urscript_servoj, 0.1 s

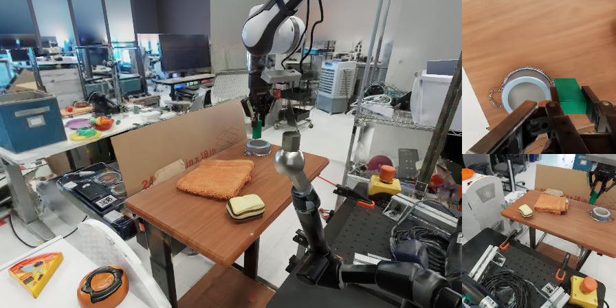R joints -6 30 -4 -102 3 131 -2, 646 -110 129, -2 2 -100, 18 98 1, 29. Camera 157 597 392, 60 -69 -40, -76 -65 0
servoj([-0.1056, 0.5167, -0.0745, -1.7715, 0.0483, 2.2816, -0.0302])
rq_move(171)

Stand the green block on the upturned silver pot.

servoj([-0.1589, 0.6429, -0.0832, -1.6011, 0.0639, 2.2564, -0.0761])
rq_move(254)
